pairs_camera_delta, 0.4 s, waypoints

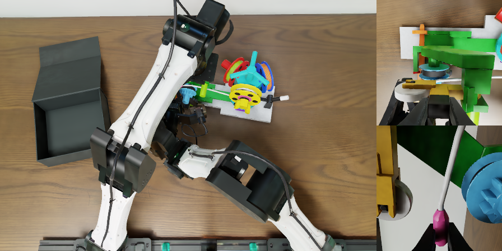R -38 -106 859, 15 -91 38, 8 39 92, 11. L 13 -130 794, 1 7 100, 98 19 -2, 16. Camera 915, -2 -33 -94

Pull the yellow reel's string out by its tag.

R: position x=-14 y=-3 z=+2 rotation rx=-0.2 ry=+2.8 rz=-2.3 grip=-11 | L: position x=+0 y=+0 z=+0 rotation rx=+0.0 ry=-0.2 rz=-0.1 grip=-16
